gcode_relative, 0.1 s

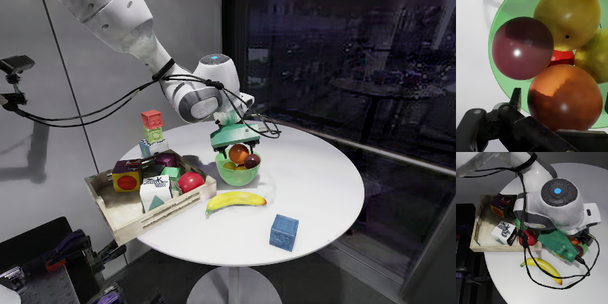R 691 -16 76, 35 8 -93, -70 69 -20, 83. Camera 194 -491 457, 60 64 -47, 73 -69 -1

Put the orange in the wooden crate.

G4 P0
